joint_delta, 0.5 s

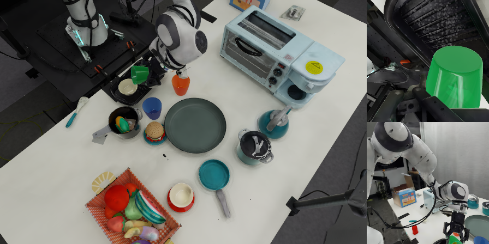R joints 41 31 -38 -121 1 105 119, 390 -40 88, -63 -31 -72, 73 -56 -40, 71. Camera 926 -401 880, -29 35 -89, 76 66 1

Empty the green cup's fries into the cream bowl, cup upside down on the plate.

R423379503375581648341462
